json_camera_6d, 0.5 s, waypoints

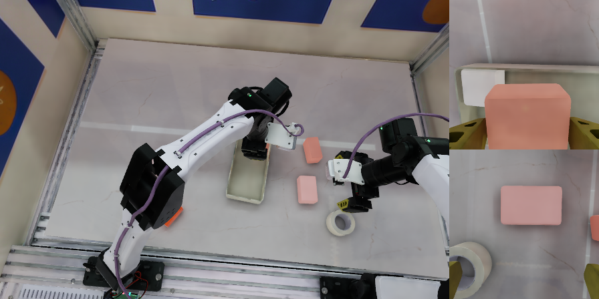R 298 94 723, -42 35 84, 4 -92 40, 92. L 100 -21 779, 23 27 94, -19 96 -23, 60. Camera 802, 1 -39 -92
{"right": {"position": [0.298, 0.094, 0.723], "rotation": [-0.906, -0.199, -0.375, 0.037, -0.917, 0.397], "gripper": 0.092}, "left": {"position": [0.100, -0.021, 0.779], "rotation": [0.956, 0.126, -0.267, -0.189, 0.956, -0.226], "gripper": 0.060}}

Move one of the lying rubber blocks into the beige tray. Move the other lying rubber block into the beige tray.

{"right": {"position": [0.298, 0.094, 0.723], "rotation": [-0.906, -0.199, -0.375, 0.037, -0.917, 0.397], "gripper": 0.092}, "left": {"position": [0.098, -0.011, 0.798], "rotation": [0.955, 0.134, -0.263, -0.197, 0.954, -0.227], "gripper": 0.047}}
